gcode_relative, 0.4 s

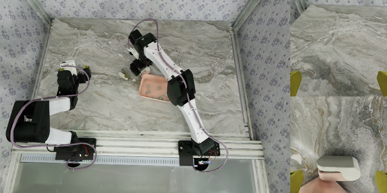R 411 -23 52, 4 4 -100, 68 -74 0, 89. L 384 332 72, 89 14 -43, 15 -99 -2, 93. Camera -31 -37 909, 31 0 -95, 3 -100 0

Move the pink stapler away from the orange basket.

T1 G91 G1 X-2.5 Y-2.0 Z-10.9 A0.0 B0.0 C0.0 S87.7
